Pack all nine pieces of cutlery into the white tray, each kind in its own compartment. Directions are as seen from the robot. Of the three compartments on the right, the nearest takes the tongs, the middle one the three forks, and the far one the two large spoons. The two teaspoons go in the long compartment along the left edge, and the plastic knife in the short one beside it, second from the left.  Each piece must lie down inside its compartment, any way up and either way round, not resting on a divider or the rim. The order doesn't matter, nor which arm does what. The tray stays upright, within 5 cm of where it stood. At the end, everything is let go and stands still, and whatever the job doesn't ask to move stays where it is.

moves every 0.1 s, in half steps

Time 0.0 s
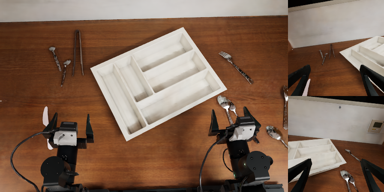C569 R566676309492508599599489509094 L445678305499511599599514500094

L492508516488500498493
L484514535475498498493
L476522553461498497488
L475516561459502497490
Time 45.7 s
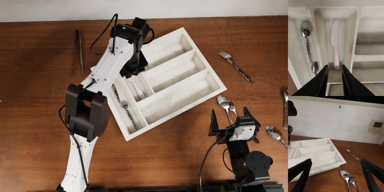C569 R565676309492509599599489509094 L489703353500600504589498545028

L425438542519514506508
L421448541516516508505
L425452542517518506507
L427456543517520506505
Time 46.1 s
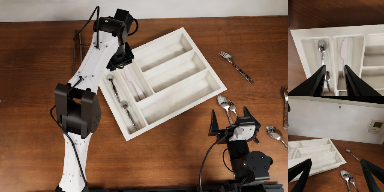C569 R565676309492509599599489509094 L476700360497600509591499540037

L427464541515522507507
L428466545517522506505
L429472548519522506507
L428480543515520507505
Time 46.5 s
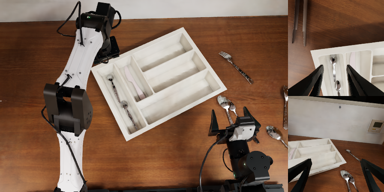C569 R565676309492509599599489509094 L463698367495598517594499533046

L428482539515520507505
L428486543515520505500
L429496542515522505500
L430500540513522504500
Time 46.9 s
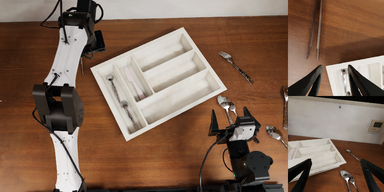C569 R565676309492509599599489509094 L450696375493596527596499527049

L433508536511522504500
L436518533508522503500
L463518521504518501500
L472516520504518499500
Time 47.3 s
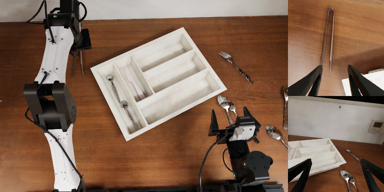C569 R565676309492509599599489509094 L438698380491595531598502522049

L475508525509518497500
L475508525509516497500
L483512513505514497500
L484516509501510496500
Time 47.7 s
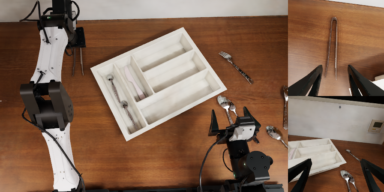C569 R565676309492509599599489509094 L433699383491593537599502517049

L490518509499510496500
L492518510500510494500
L492510512502508494500
L491500514506508496500
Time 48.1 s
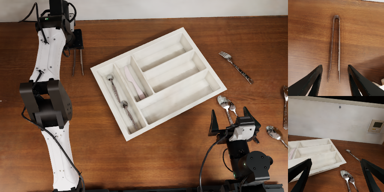C569 R565676309492509599599489509094 L431702384492593535599502515049

L492496516506508496500
L493498515506508496500
L496502513504506495500
L499500508504506495500
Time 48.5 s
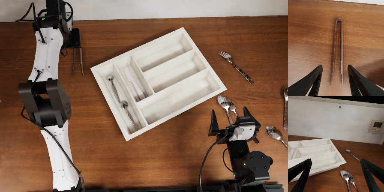C569 R565676309492509599599489509094 L428703386493593537599503514049

L504498508504506495500
L506496506504506495500
L507496504504504495500
L507496504504504495500
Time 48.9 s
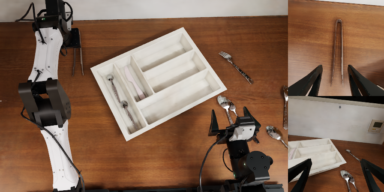C569 R565676309492509599599489509094 L428702386493592538599502513049

L508498503502504494500
L506498500499504496500
L504498499
hold
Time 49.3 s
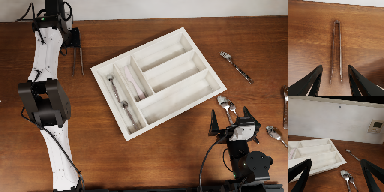C569 R565676309492509599599489509094 L429702387495592538599500512049

hold
hold
hold
hold
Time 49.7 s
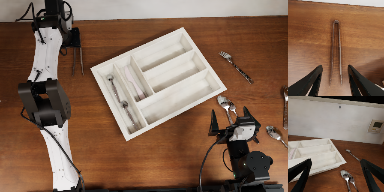C569 R565676309492509599599489509094 L429702387496592538599500511049

hold
hold
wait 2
L500522500
L499540502
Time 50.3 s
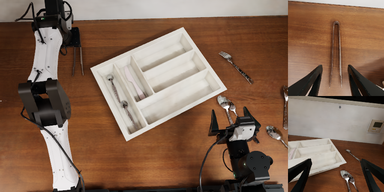C569 R565676309492509599599489509094 L429702388496592539599500511049

L503566505
L503578503492500499500
L504568499492500499500
L504558506
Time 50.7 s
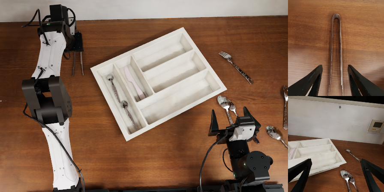C569 R565676309492509599599489509094 L429712388496593537599500511049

L504538514
L501532515
L501526517
L503516516
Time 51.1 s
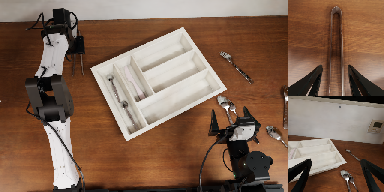C569 R565676309492509599599489509094 L429719389496594535599500511049

L503510516
L501508515
L501510515
L502514513
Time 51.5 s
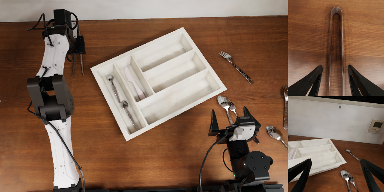C569 R565676309492509599599489509094 L429721391496593536599500511049

L502514511
L503508509
L503502509
L503498509
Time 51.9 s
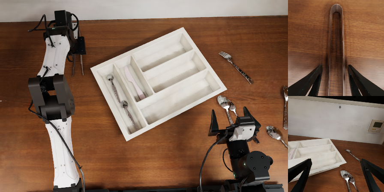C569 R565676309492509599599489509094 L429723391496593536599500511049

L504496508
L504498506
L504498506
hold
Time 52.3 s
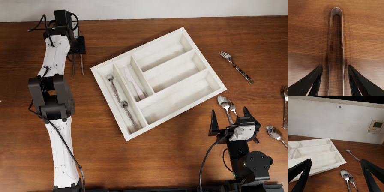C569 R565676309492509599599489509094 L429723392496593537599500511049

hold
hold
hold
hold
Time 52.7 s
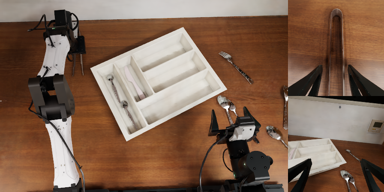C569 R565676309492509599599489509094 L429723392496593537599500511049

L498500499498500499460
L498500499498500499460
L500500500500500500472
L501500498500500500489
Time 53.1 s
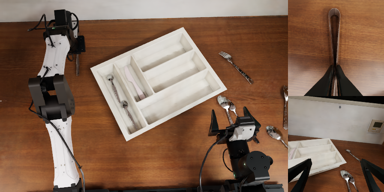C569 R565676309492509599599489509094 L429723393496593537599500511009

L499502497498500499492
L499502497498500499492
L501500498500500500492
L501470498506500500492
L499440497512500502492
L499400497514500503492
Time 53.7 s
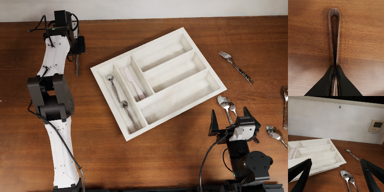C569 R565676309492509599599489509094 L429722392496593538599500511009

L499358504518500502492
L501330511522502503492
L499348521525502502492
L499348521527504503492
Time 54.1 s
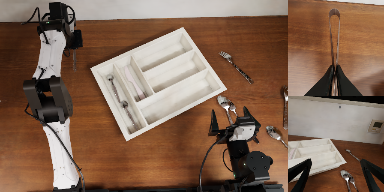C569 R565676309492509599599489509094 L429709391495591540599500511009

L523370501518510502492
L544380487514516503492
L564390479512522502492
L582402471510528501492
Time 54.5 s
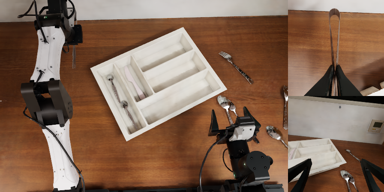C569 R565676309492509599599489509094 L432700390496591542600501508009

L589428460503530499492
L589446456498530499492
L585456455498530499492
L585456455503530499492
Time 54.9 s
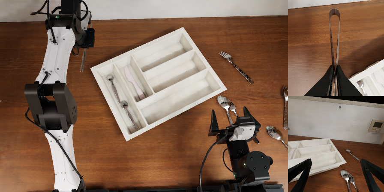C569 R565676309492509599599489509094 L447697382502593537600501492009

L585452455507530498492
L584446459509530499492
L586446459509530499492
L586450459509530497492
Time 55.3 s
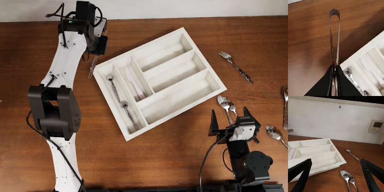C569 R565676309492509599599489509094 L459696375507593535598501478009

L586454457509530497492
L582456456508530496492
L584454457508530496492
L584454459508530496492
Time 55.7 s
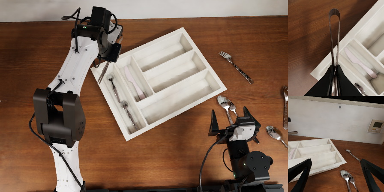C569 R565676309492509599599489509094 L472696368512594532593500465009

L584456457508530496492
L582458456508530496492
L583458454508530496492
L583458454508530494492
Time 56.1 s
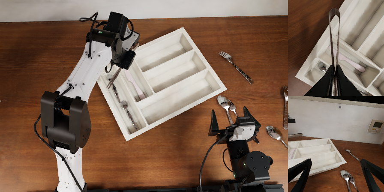C569 R565676309492509599599489509094 L485696362516594529587500451009

L583458454508530494492
L583458454508528494492
L580458455508528494492
L581460453508528494492
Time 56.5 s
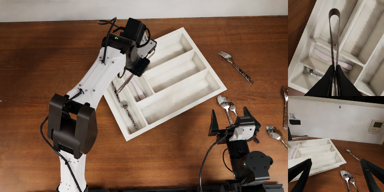C569 R565676309492509599599489509094 L498695355520595526580500440009

L581460453508530494492
L581460453508530494492
L581460453507530492492
L582462456507528492492
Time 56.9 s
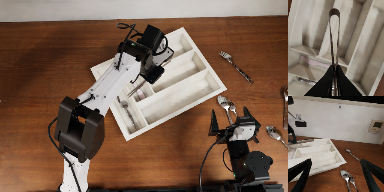C569 R565676309492509599599489509094 L511695348523594523570500429009

L582462456507528492492
L584464457506528494492
L584470459506528494492
L583482460504528493492
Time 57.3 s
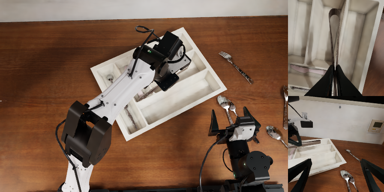C569 R565676309492509599599489509094 L523693341528594521560500420009

L577508458502528494492
L573526459501526496492
L558546467501522496492
L540564469499516497492
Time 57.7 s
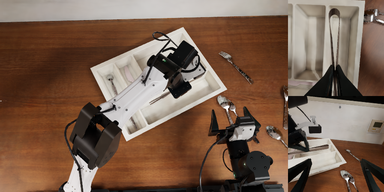C569 R565676309492509599599489509094 L534697336532592521551502414009

L517584476496510501492
L504586482496508501492
L501564484496506501492
L501550485496506501492
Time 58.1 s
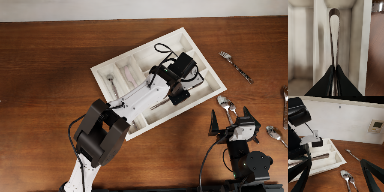C569 R565676309492509599599489509094 L535709335532593519549501413009

L503540491
L503540491
L500540487496506499492
L499532489
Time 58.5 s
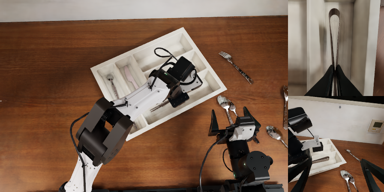C569 R565676309492509599599489509094 L535715335532593519549501413009

L501526492
L501522496
L501524496
L501524496
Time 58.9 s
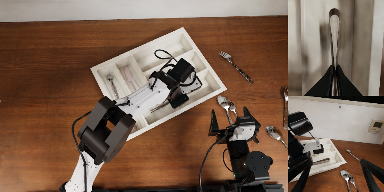C569 R565676309492509599599489509094 L535717335532593519548501412009

L501524496
L502520494
L500512494
L500508494
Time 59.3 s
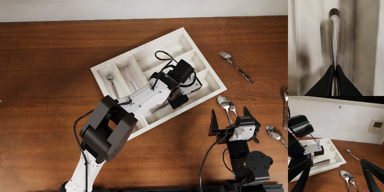C569 R565676309492509599599489509094 L535719335532593518548501412009

L500506494
L500506494
L500506494
L500504494
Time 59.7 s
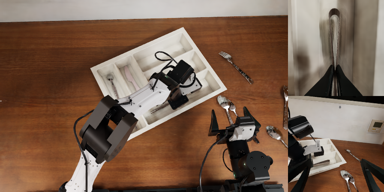C569 R565676309492509599599489509094 L536720334532593517547500412009

hold
hold
hold
hold
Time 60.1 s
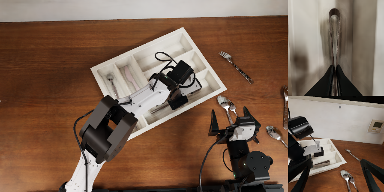C569 R565676309492509599599489509094 L536720334533593517546499411009

hold
R506508502489500501493 L499498502502498501528
R509516503477500501493 L499498502502498501528
R515522505464498501486 L499468502506498496518
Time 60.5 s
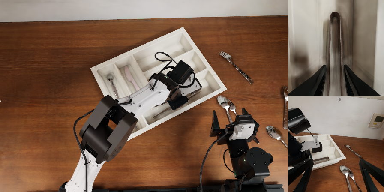C569 R567680310494519598599490508086 L536721334533593517546499411035

R515510507462496500489 L499438502509498492500
R506496506477494501495 L501436503509498492500
R501496504479490499490 L506404508511498491500
R505502504475492498490 L504390506508498494500
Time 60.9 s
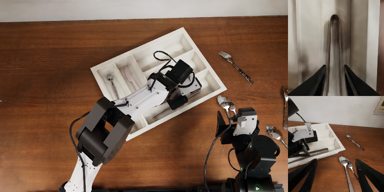C569 R570684310494538592599493510071 L534716333533593517546499411035

R506502506476492496495 L506390508508498494500
R508502509472492495489 L502380511511498491500
R512506508466492495489 L489380501511498493500
R518510510461492495485 L471392486508498496500
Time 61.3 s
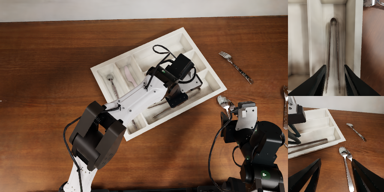C569 R572688310493558581599495513056 L532706331532593516546499411035

R519510513462492494490 L456406481507498498500
R519510513462490494486 L442428472506498500500
R519510513462490494490 L431452460503500505500
R523510514463490492492 L429468455499500508500
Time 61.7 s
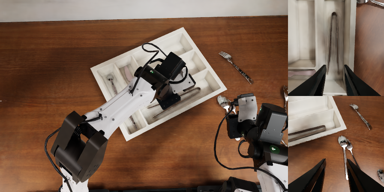C569 R575694310491578562599498517039 L523697325531594516547499412035

R523510514463490492500 L429474455499502508500
R527510515461492489500 L426474456499500508500
R531514515460494487500 L426472456499500508500
R535514516463494485500 L428474457502502507500
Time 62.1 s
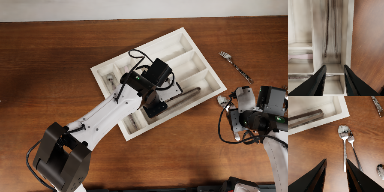C569 R577698311490592537598502521037 L511697317526596511547498412035

R533516515460492487500 L428476457502502507500
R533520513460492487500 L427478454502502507500
R537524517461490485500 L426480456503502505500
R527514513475492487500 L426480456504502506500
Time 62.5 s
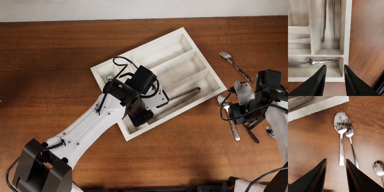C569 R581703312493599514597504523037 L499696310523597510548497412035

R520504511491494490500 L427482454504502508500
R512492508500496494500 L427484454502502507500
R508492507 L426486456502502507500
R506492506 L450486473504502506500
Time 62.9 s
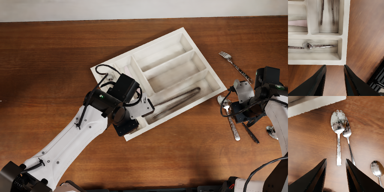C569 R583704313495599511597502524037 L488695302521598508548497412035

R504492506 L456488473504504506500
R503494503 L455490472503502505500
L449490470502502507500
L466490482504502506500
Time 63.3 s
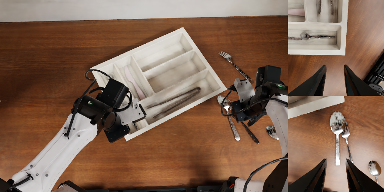C569 R583703314496599512597501525037 L482694298519598507548497412035

L473490487505502504500
L472494484
L470492483
L473490485
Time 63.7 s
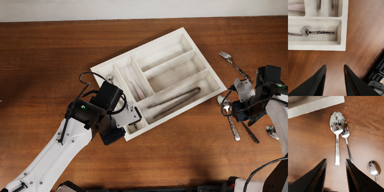C569 R583703314496599512597501525037 L478694296519598508548498412035

L475492485
L477494486501502504500
L477494486
L479494487
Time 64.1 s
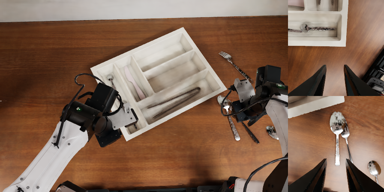C569 R583703314496599512597501525037 L476694295518598508547498412035

L485492489
L490492492
L494494494
L494494494
